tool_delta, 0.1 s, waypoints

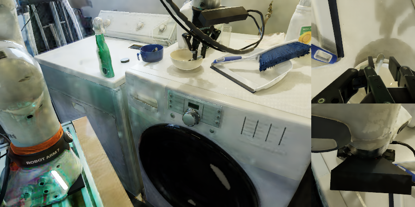R 136 281 704, -4 99 12, -94 0 -34, 30. Camera 355, -4 56 83, 100 7 0

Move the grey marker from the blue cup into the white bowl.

R499504498500499500510
